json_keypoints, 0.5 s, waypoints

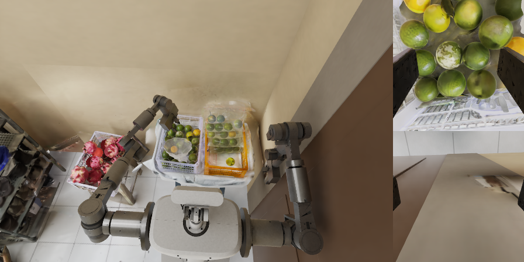R 417 -437 140, 4 -1 -100, 100 -3 4, 94. L 718 181 209, 9 -28 -96, -95 26 -17, 62. Camera -172 -4 1447, 57 3 -82, 6 -100 1
{"right": {"points": [412.2, -436.4, 260.0, 359.7, -435.6, 138.0, 473.6, -439.2, 142.2]}, "left": {"points": [707.2, 213.8, 323.9, 679.1, 191.4, 202.3, 757.1, 169.8, 215.9]}}

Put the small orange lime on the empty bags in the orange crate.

{"right": {"points": [412.3, -436.4, 260.0, 359.9, -435.7, 137.9, 473.8, -439.2, 142.3]}, "left": {"points": [701.2, 240.3, 234.0, 671.5, 229.5, 111.4, 743.5, 195.7, 123.3]}}
